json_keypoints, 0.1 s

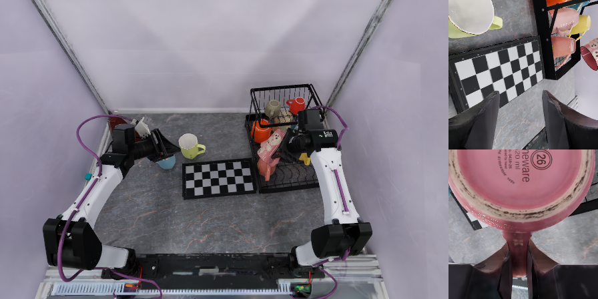R 338 -227 249, 45 26 -85, -35 -83 -44, 13. L 377 150 222, 59 -65 -48, -10 -65 75, 48. Camera -94 -40 981, 53 0 -85, 0 -100 0
{"right": {"points": [283.9, -259.0, 351.4, 343.3, -213.6, 256.2, 331.8, -241.0, 241.7]}, "left": {"points": [306.2, 227.8, 280.1, 373.3, 128.0, 247.3, 380.1, 172.1, 196.6]}}

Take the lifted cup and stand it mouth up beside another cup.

{"right": {"points": [283.1, -238.4, 374.2, 333.0, -182.1, 280.2, 324.9, -196.7, 269.2]}, "left": {"points": [291.8, 208.9, 286.4, 372.2, 114.1, 276.6, 378.7, 149.7, 219.4]}}
